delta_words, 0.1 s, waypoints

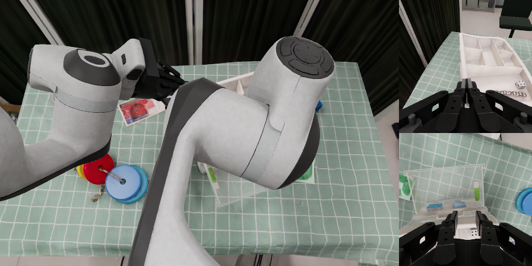R 90 584 198, -9 100 0, -97 -9 -23, 28. L -21 584 356, 80 56 21, 26 0 -97, 1. Camera 847, 1 93 38, 100 -1 0

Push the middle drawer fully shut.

R right 41 down 42 near 55 tipnear 3 ccw 3 tipright 4 L left 1 down 7 near 2 tipleft 1 close 1
